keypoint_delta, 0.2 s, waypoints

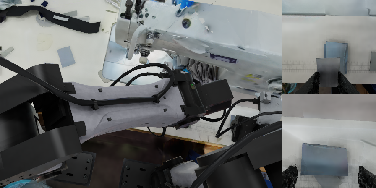R 367 683 120, 4 93 37, 99 1 -13, 71. L 130 644 150, 5 98 21, 99 -1 -17, 23. Camera 708, 11 95 28, 99 -12 0

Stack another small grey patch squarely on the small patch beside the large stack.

R497506499499500499499500500 L533512508493504469502504467
